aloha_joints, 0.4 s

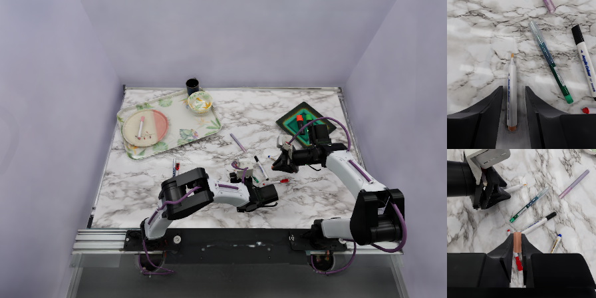R joints 6 77 48 -38 -56 -63, 248 -151 127, 12 85 -51, 99 -15 -2, 11. L joints -73 118 69 -32 -59 -79, 232 -16 23, 84 17 -51, 19 -98 -1, 32. Camera -160 54 966, 50 -1 -87, 0 -100 1
[-1.279, 2.059, 1.205, -0.563, -1.027, -1.378, 0.39, 0.105, 1.342, 0.832, -0.669, -0.980, -1.099, 0.14]

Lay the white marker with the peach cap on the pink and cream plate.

[-1.282, 2.069, 1.189, -0.550, -1.032, -1.379, 0.38, 0.105, 1.343, 0.832, -0.669, -0.980, -1.099, 0.00]
